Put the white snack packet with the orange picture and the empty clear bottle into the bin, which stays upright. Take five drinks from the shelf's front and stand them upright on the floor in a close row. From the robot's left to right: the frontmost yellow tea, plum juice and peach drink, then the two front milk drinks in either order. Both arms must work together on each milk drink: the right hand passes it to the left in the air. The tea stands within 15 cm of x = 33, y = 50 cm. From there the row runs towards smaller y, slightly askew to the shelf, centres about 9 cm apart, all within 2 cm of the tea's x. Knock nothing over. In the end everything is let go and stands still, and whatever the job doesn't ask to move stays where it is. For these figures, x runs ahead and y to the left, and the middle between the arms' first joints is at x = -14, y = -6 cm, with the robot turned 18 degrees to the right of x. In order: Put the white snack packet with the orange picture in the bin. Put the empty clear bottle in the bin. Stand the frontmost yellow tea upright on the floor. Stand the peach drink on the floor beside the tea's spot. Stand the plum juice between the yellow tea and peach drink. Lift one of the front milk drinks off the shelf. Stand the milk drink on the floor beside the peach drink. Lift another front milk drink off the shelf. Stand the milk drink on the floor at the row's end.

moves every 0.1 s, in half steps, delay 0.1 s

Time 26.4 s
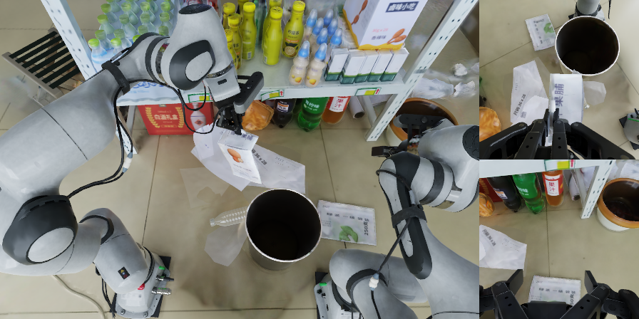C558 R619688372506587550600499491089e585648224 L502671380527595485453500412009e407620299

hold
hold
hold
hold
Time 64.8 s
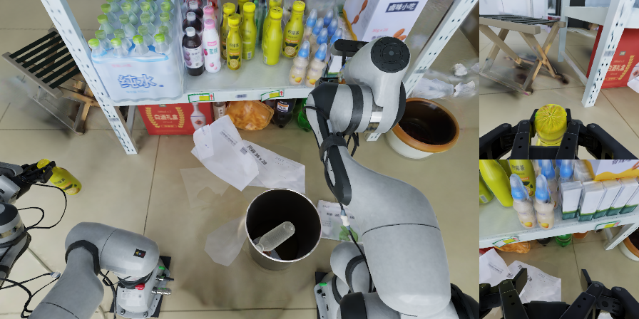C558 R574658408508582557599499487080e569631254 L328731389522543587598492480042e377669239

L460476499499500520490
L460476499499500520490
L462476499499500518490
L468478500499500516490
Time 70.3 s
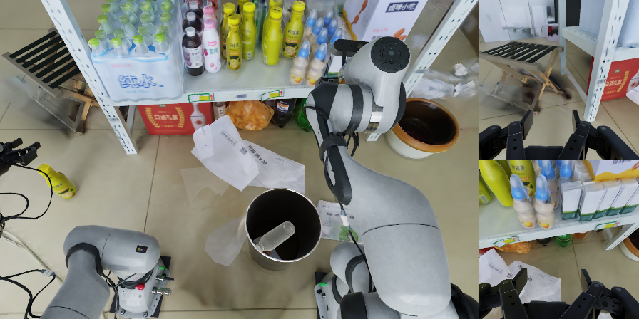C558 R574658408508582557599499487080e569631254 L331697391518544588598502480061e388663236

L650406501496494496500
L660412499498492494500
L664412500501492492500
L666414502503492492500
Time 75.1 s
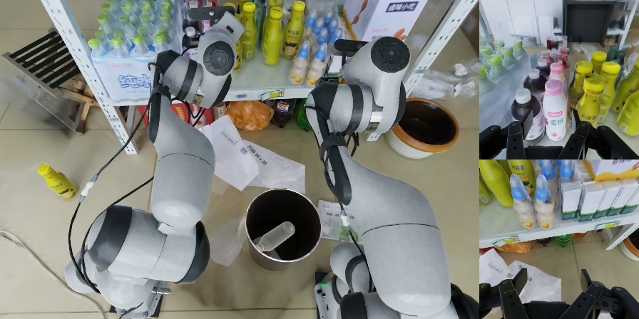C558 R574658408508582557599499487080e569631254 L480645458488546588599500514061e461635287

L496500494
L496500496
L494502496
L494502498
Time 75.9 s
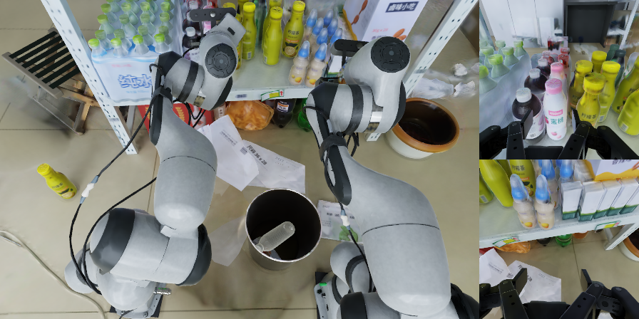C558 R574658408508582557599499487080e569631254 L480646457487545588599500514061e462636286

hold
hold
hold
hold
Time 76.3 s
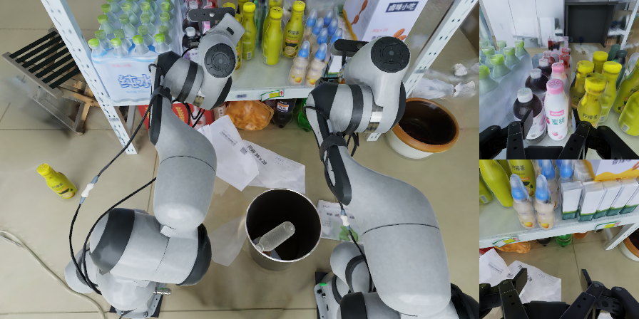C558 R574658408508582557599499487080e569631254 L479646457487545588599500515061e462636287

L501502510
L498502522
L495506544
L491510564
L494510584
L499508596
L503504598498506494500
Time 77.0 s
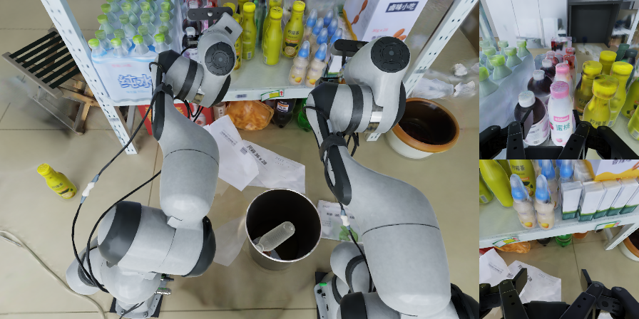C558 R574658408508582557599499487080e569631254 L476648463483545588598502517061e464636291

L507498595498508494500
L510492579499510492500
L513486565499510492500
L517482545499510492500
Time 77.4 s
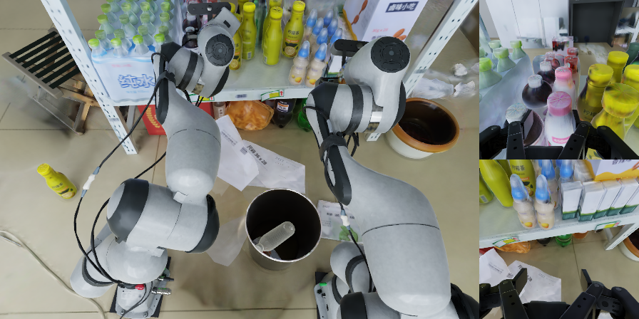C558 R574658408508582557599499487080e569631254 L474651474483545588598503518061e465636302

L516480529501508492500
L513480521500508494500
L513480517500506494500
L513480517500506494500
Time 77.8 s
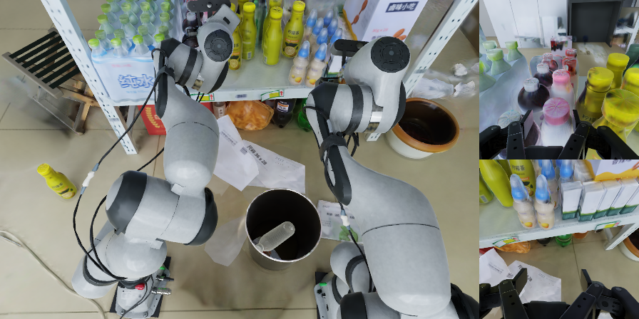C558 R574658408508582557599499487080e569631254 L475651476484545588599502517061e464635305

L513482517500506494500
L509484515500506494500
L505490510498506494500
L502496506498504496500
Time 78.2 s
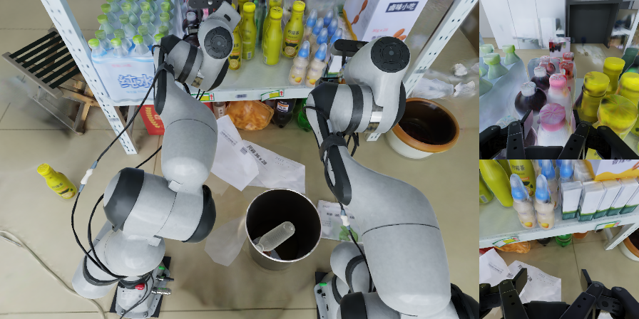C558 R574658408508582557599499487080e569631254 L476649478486545588599501515061e463634306

hold
L502502500
L504504498
L502502496
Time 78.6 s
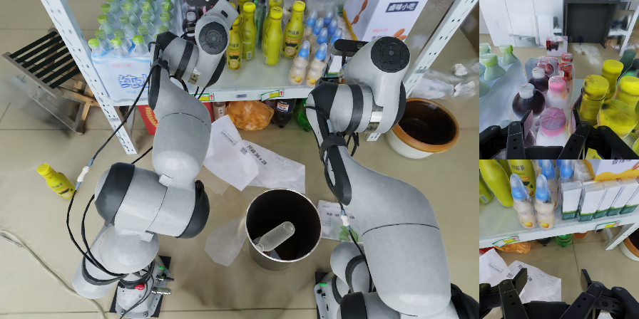C558 R574658408508582557599499487080e569631254 L476648479488546588599499514061e460632308

hold
L496498498
L496498498
L496498498
L496498498
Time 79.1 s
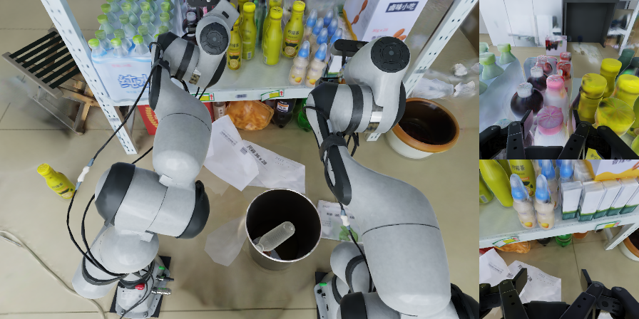C558 R574658408508582557599499487080e569631254 L477649479489546588599499513061e460632308

L496498498
L496498498
L496498498
L494498498
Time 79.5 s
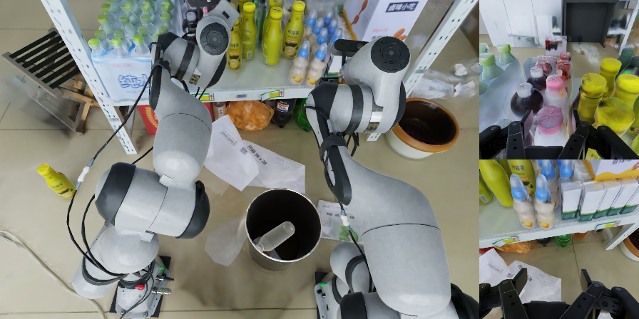C558 R574658408508582557599499487080e569631254 L477649479489546588599500513061e460632307

L494498498
L494500500
L496504500
L498506500
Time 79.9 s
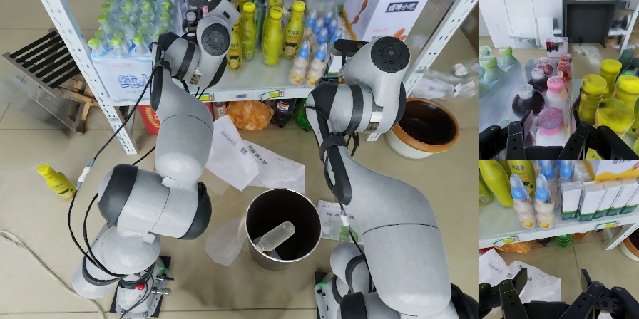C558 R574658408508582557599499487080e569631254 L476648478488545588599501514061e461633307

L498506500
L498504500500500498460
L500504500500500498460
L500502500500500498460
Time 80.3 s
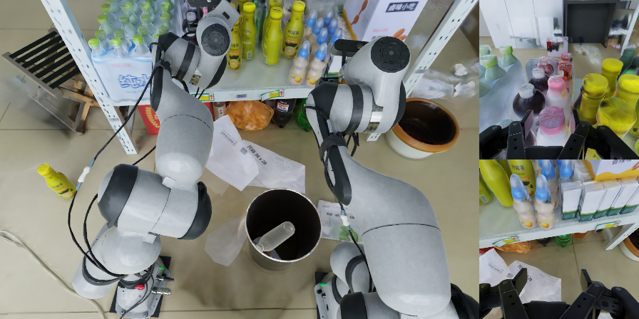C558 R574658408508582557599499487080e569631254 L476649478487545588599501514052e461633307

L502500500500500498460
L502500500500500498462
L502500500500500498462
L504488498500500498462
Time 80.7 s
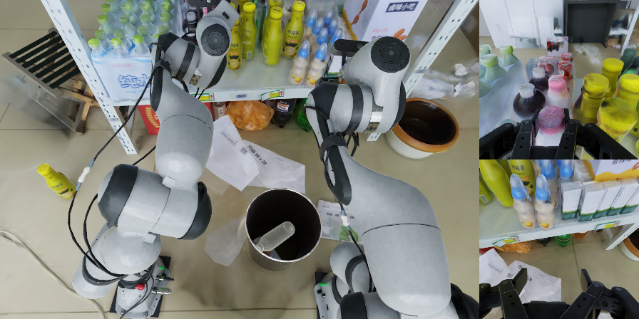C558 R574658408508582557599499487080e569631254 L476649478487545588599501514037e461633307

L506474494
L520470479
L533464464
L540462443
L543460427
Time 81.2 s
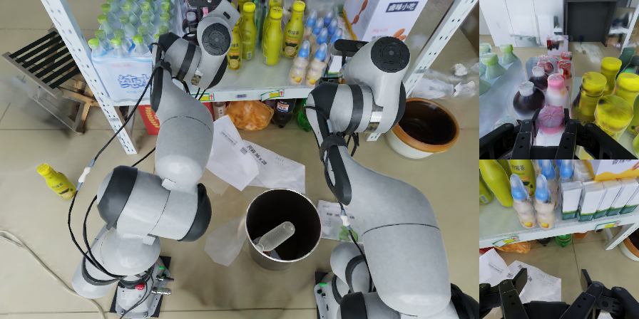C558 R574658408508582557599499487080e569631254 L477648476487547587599500514037e461633305

L535458408
L525462398
L521458381
L517456369
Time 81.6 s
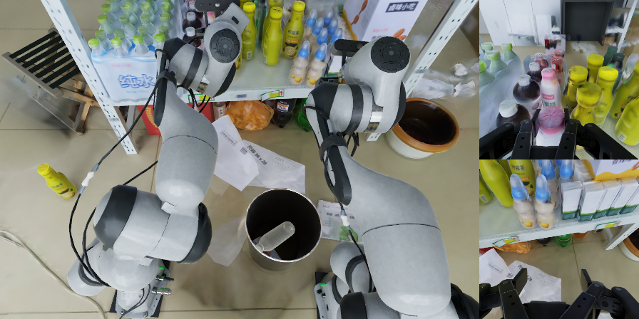C558 R574658408508582557599499487080e569631254 L484645464489547587599500513037e462634294

L518456355
L521456345
L519470341504500502490
L515482343504502502490
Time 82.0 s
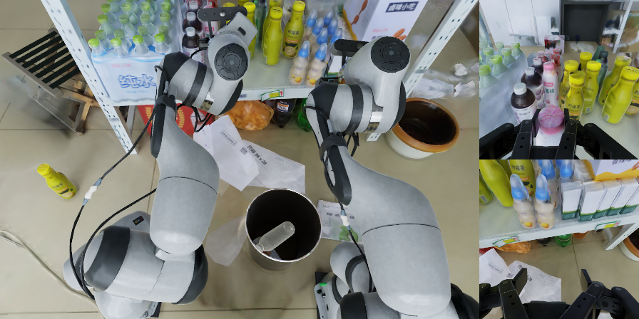C558 R574658408508582557599499487080e569631254 L488639443489547588599499513037e460638276

L482502358502504502490
L449516376502506502490
L393532402500510502490
L353544423500514504490
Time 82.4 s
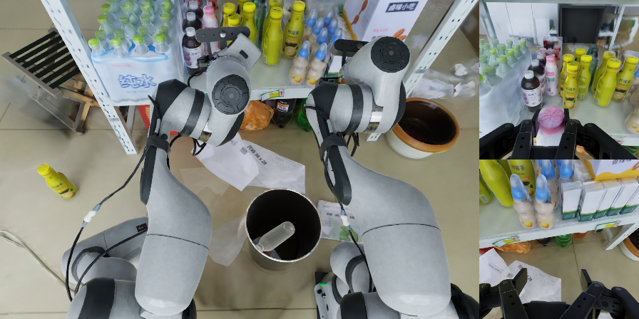C558 R574658408508582557599499487080e569631254 L488637422492545589599498511037e454645257

L328552440500518506490
L323558449500520506490
L327562451500520506490
L335562450500522506490
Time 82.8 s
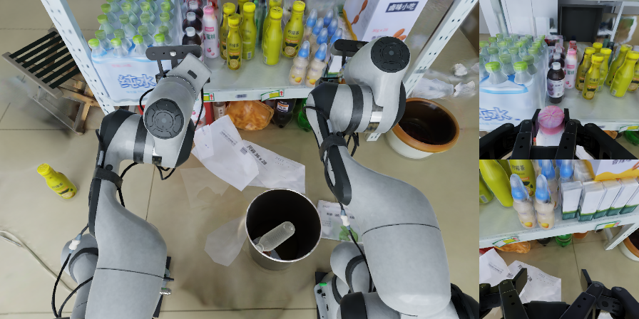C558 R574658408508582557599499487080e569631254 L461642412497545589600497505037e440650244

L341562448499524508490
L347560449501524508490
L351562453501526508490
L353562457503528510490
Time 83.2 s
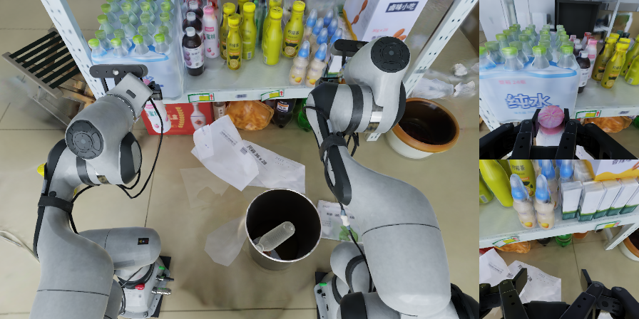C558 R574658408508582557599499487080e569631254 L432650405505546588600495497037e425656235

L354568463503530512490
L356572470503532512490
L363580480501536512490
L366582488501540512490
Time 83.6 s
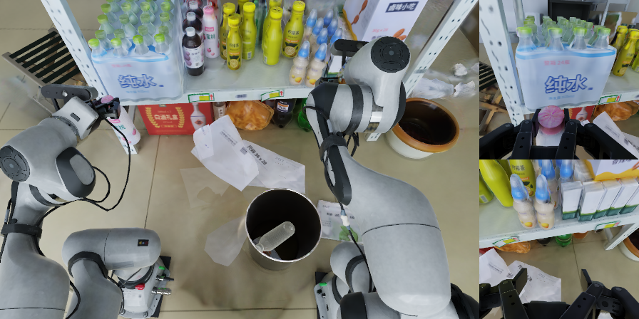C558 R574658408508582557599499487080e569631254 L405661399515544588599494486037e413664230

L378596501499542512490
L387608512499542512490
L402626519497536514490
L408644525495532514490
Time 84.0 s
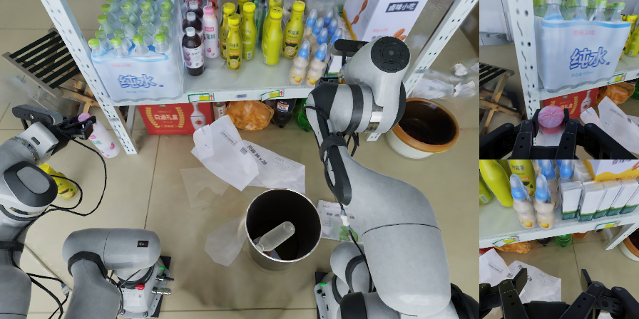C558 R574658408508582557599499487080e569631254 L385677396531541586595494468037e401669229

L424664527493524516490e404464547
L434678523491520517490
L450676520491514517490
L461672517493510518490
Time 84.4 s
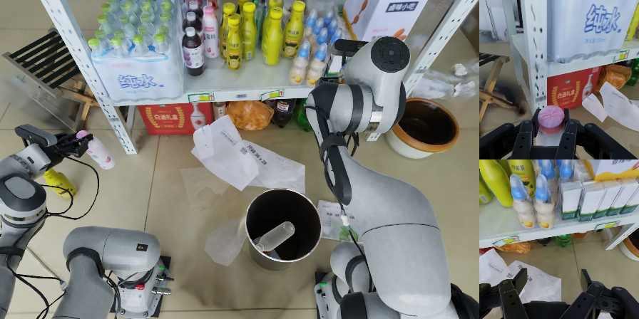C558 R574658408508582557599499487080e569631254 L374701397541539582590494458037e389669232

L471650514493506520490
L481632511493506520490
L489600509493506520490
L491574507493506520490
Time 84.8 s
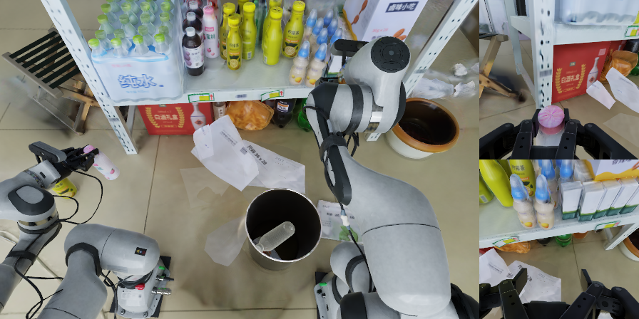C558 R574658408508582557599499487080e569631254 L370723398542540582590493457037e380669237

L494544506493506520490
L494526506495506520490
L492514503495506520490
L492512503495504520490
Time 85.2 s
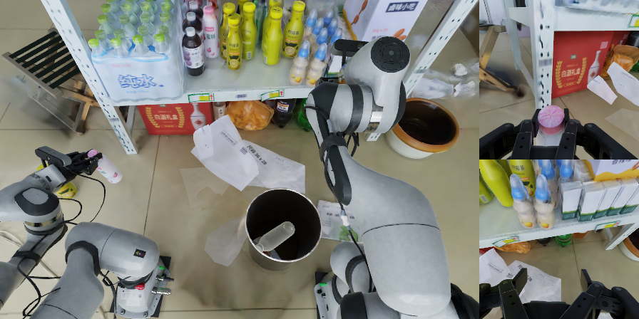C558 R574658408508582557599499487080e569631254 L370729399542540581590493457037e377669238

L492512503495504520490
L492512503495506520490
L496510504495506516490
L498506504495504512490
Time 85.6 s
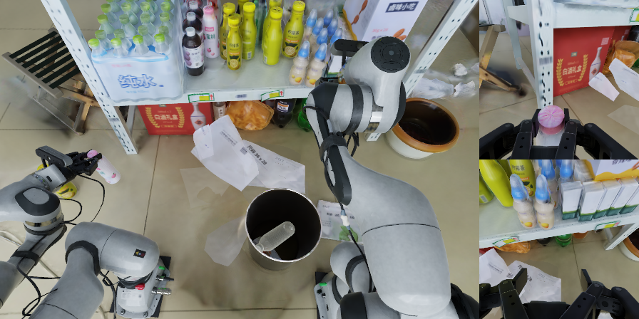C558 R574658408508582557599499487080e569631254 L370730398541542581590497456037e377668239

L496502504497502508490
L494500502
L494498500
L496496500
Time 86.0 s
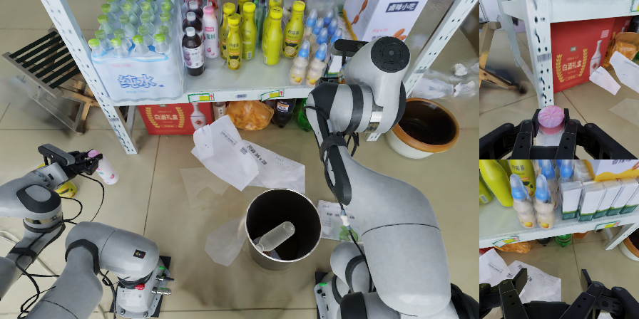C558 R574658408508582557599499487080e569631254 L370731399540546579589500455037e376665241

L500496500
L502496500
L502496498
L502496498
L502496498
L502496498
L502496498
L502496498
L502496498
L502496498
L502496500
L502496500
L502494500
L502502500
L502512500
L502526500
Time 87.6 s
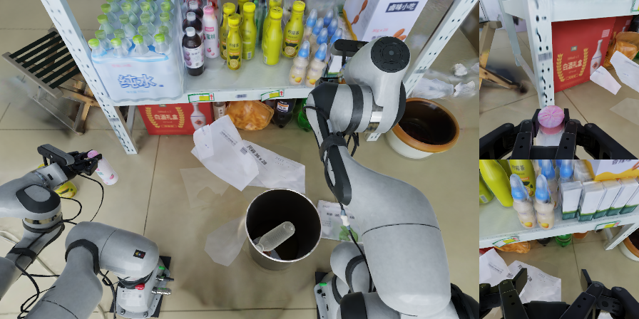C558 R574658408508582557599499487080e569631254 L369731399540546579589500455037e376665241

L502538502
L504540506
L505538510
L505530514
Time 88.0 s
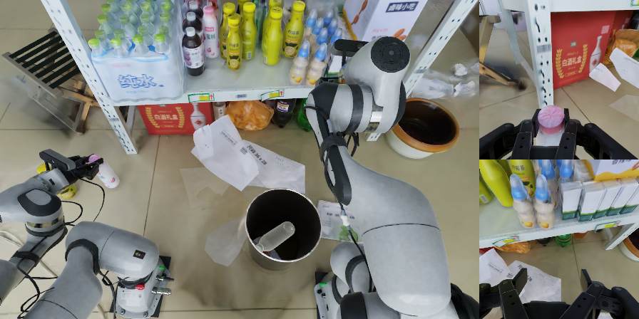C558 R574658408508582557599499487080e569631254 L369737397541545579589499454037e375667241

L503524514
L501518512
L497518510
L495512510
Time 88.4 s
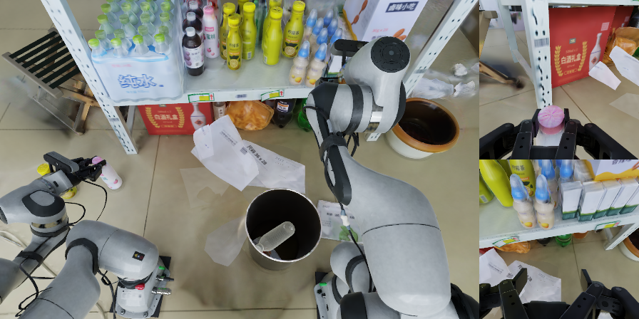C558 R574658408508582557599499487080e569631254 L370740398542545579589499454037e373668242

L495508510
L495504510
L495502510
L495502510
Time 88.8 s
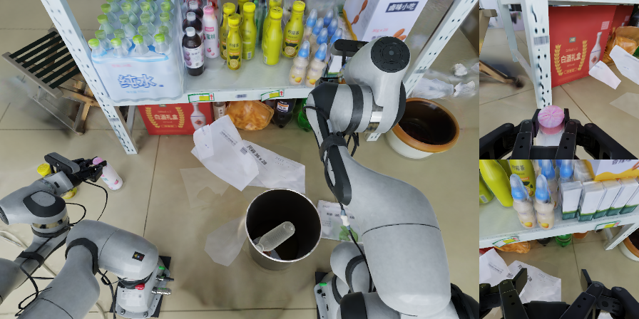C558 R574658408508582557599499487080e569631254 L370741398542545579589499454037e372668242

L497502508
L498504506
L498504502
L498504500
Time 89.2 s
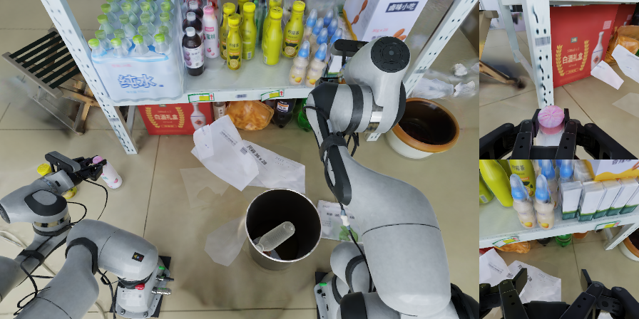C558 R574658408508582557599499487080e569631254 L370741399541545580589500455037e371668243

L496502498
L496502498
L496502498
L498502498
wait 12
L500502498498500500518
L500502498498500500518
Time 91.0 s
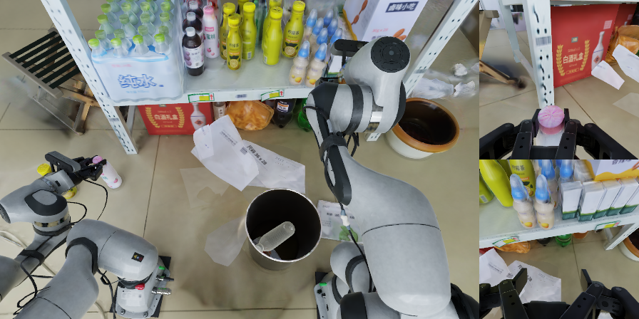C558 R574658408508582557599499487080e569631254 L369741399540545580589500455037e371668243

L500504498498500500518
L500504498498500500513
L500488496
L500472496
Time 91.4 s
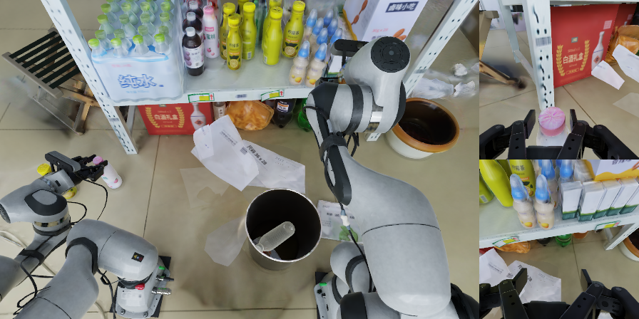C558 R574658408508582557599499487080e569631254 L369741399540545580589500455055e371668243

L500438496
L500412494
L505374492
L509346491500496496500
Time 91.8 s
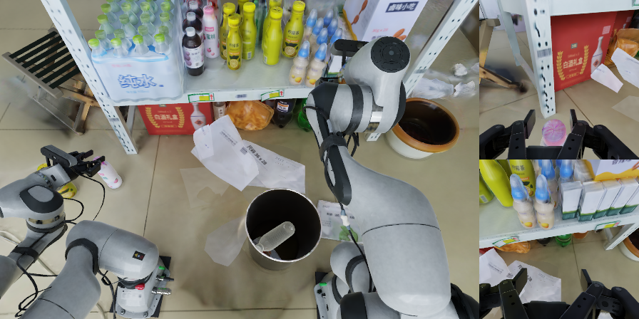C558 R574658408508582557599499487080e569631254 L369732400540547579589501454055e375666242

L527322492502492494500
L541308491505488492500
L565306489507484490500
L583308486509480491500
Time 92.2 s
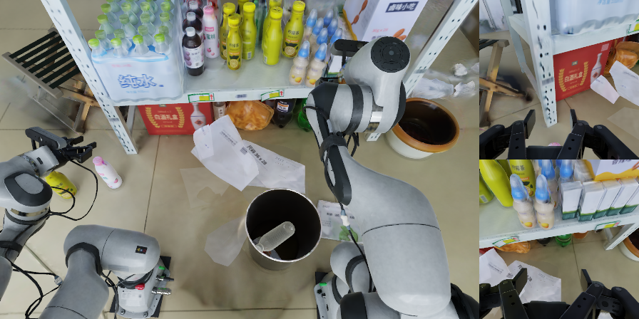C558 R574658408508582557599499487080e569631254 L371707400535550579591502459055e387662237

L607320484509478491500
L624334483509476491500
L639352486507474490500
L647364491507474492500
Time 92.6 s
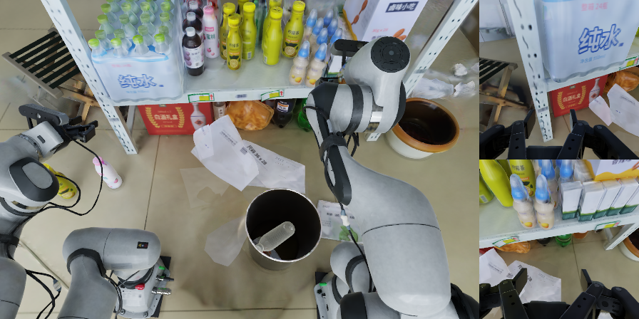C558 R574658408508582557599499487080e569631254 L385679399525548584596502471055e401664232

L656382499505474492500
L660396509505474492500
L663414522505476492500
L664422530504478494500
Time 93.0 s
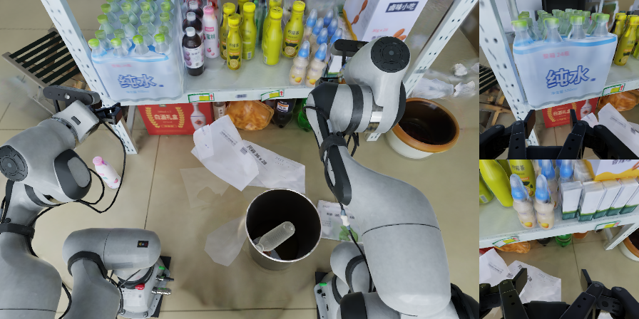C558 R574658408508582557599499487080e569631254 L410661400512547587599502485055e412664230

L665436542502480494500
L668446556498482494500
L669460570496484494500
L673468581497484492500
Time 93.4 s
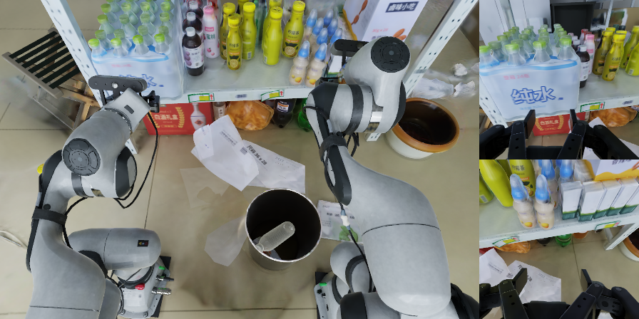C558 R574658408508582557599499487080e569631254 L437652402503544590600503496055e423661232

L676474587497486492500
L680476589497486492500
L668476596497484490500
L653474603497480490500e624444617
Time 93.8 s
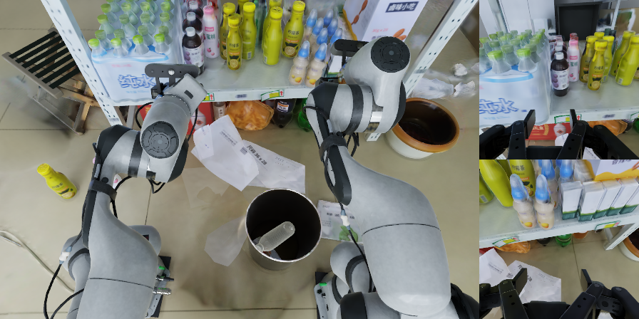C558 R574658408508582557599499487080e569631254 L464650411494544590600504504055e440652242

L599476625495468490500
L552476642495458492500
L493476660496448494500
L454474667498442494500
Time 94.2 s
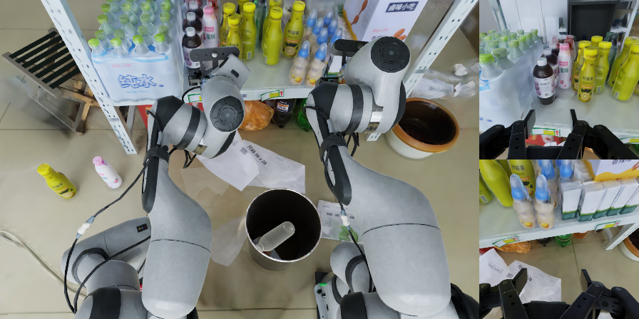C558 R574658408508582557599499487080e569631254 L480650427480545587598502521055e460649259

L441474650500446494500
L445472630500452494500
L461470593500466494500
L475470564500476494500
